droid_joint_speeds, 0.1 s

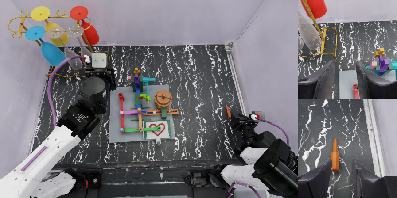R joints -50 96 11 66 -46 -16, 286 -467 59, 97 -4 -23, -3 -100 5, 34. L joints -34 79 66 -2 -33 -5, 403 147 303, 98 1 -21, 0 -100 -5, 36. Camera 73 -3 839, 37 -2 -93, -2 -100 1

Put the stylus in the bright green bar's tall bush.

[0.13, 0.11, 0.02, 0.06, 0.06, 0.01, 0.62, 0.38, -0.20, -0.20, 0.23, 0.36, 0.18, 0.60]
